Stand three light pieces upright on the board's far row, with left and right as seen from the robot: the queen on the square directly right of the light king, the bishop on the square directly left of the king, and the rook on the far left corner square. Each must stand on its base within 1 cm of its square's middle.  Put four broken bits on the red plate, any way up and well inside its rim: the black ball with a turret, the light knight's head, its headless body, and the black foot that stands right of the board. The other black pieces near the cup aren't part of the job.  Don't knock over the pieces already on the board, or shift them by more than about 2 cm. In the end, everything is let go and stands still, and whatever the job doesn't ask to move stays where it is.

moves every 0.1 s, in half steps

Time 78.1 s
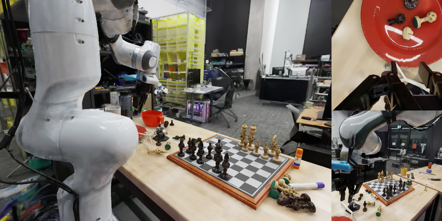C515 R463562470472596505524502597039e458460356

R528360430510470540500
R518384446510476534500
R508406462508480528500
R496438480506484520500
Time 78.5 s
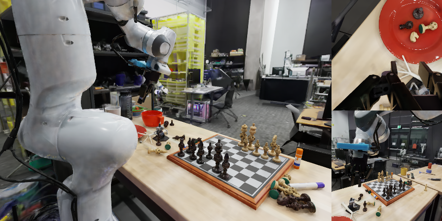C515 R468547462459591506516501599039e458458348

R488462490504486514500
R486476496502490510500
R486480498502492510500
R486480498502492510500
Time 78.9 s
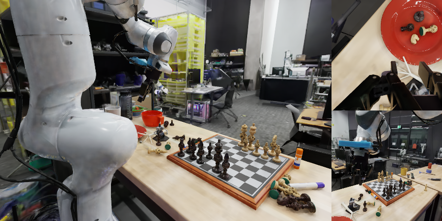C515 R468545461458590506514500599039e458458347

R486480498502492510500
R492482500500494508500
R498488502
R500494502
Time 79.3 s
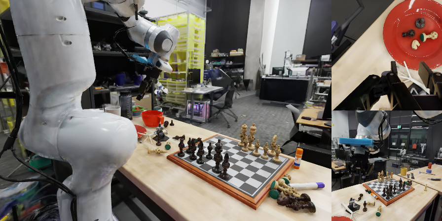C515 R467543461454588505511500599039e458458347

hold
R498504504
R498506504
R500504502
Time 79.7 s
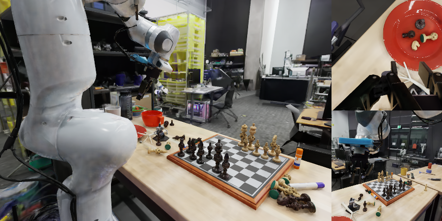C515 R466543461453588504510501599039e458458347

hold
hold
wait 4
R514522492e500500500
R550580474e506502508
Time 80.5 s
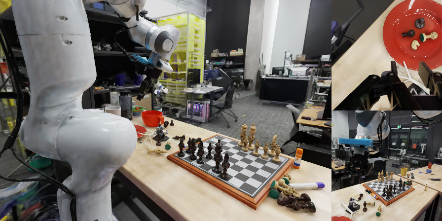C515 R467543461453588504510501599039e458458348

R596656438e516504520
R632728396e526508528
R602692410e522506522
R590696386e526506520
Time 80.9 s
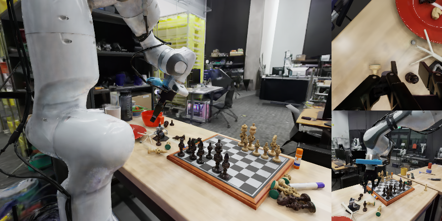C515 R485570449452588503511503599039e463459353

R568672380e522506512
R548640390506498496500e514502502
R528590422506500496500e506500494
R510544458506500496500
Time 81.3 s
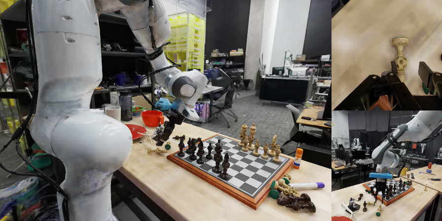C515 R492589435451587503511503599039e467461355

R500512486506500494500
R498502496504500494500
R498502496504500494500
R496502496504500494500
